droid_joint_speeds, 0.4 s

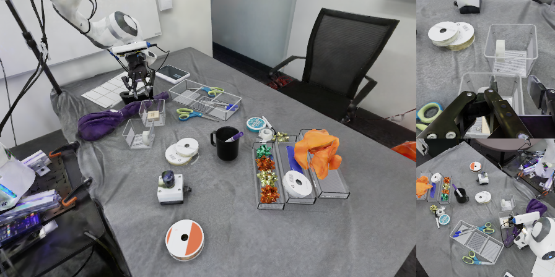R joints 33 45 -6 -90 -28 87 -21, 501 113 135, -34 -76 -55, -88 47 -12, 42. Camera 269 -715 621, 40 62 -68, 81 -58 -5

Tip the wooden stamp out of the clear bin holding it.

[0.01, 0.02, 0.02, 0.03, 0.05, -0.01, 0.05, 0.53]
